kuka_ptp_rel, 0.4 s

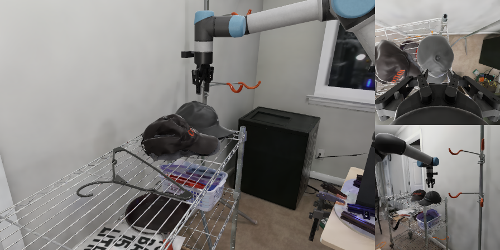R joints -163 -52 64 -101 -90 12, 669 349 182, -1 -1 -100, 9 -100 0, 57. Camera 38 1210 406, 60 -72 -34, -77 -64 0

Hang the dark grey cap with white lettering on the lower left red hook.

PTP_REL {A1 -0.54, A2 2.83, A3 -3.53, A4 0.67, A5 0.05, A6 -0.47}
GRIP(39.9)
